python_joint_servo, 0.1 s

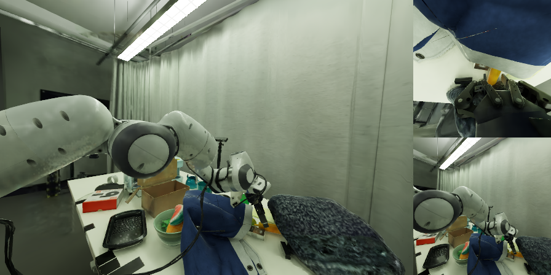R joints -11 60 5 -64 -29 142 68, 842 -148 55, 32 -26 -91, 82 56 12, 48. Camera 184 -391 456, 72 69 -4, 69 -72 3
arm.servo_j([-0.195, 1.044, 0.091, -1.110, -0.498, 2.482, 1.191])
arm.gripper.move(0.048)

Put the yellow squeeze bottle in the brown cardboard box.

arm.servo_j([-0.198, 1.199, 0.097, -0.916, -0.484, 2.482, 1.161])
